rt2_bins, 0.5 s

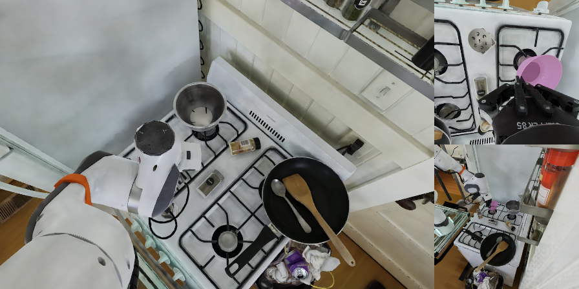R 328 301 107, 3 14 -99, -1 99 14, 3. Camera 258 48 879, 28 25 -93, 70 -72 1

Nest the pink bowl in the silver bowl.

0 128 128 130 128 128 128 255
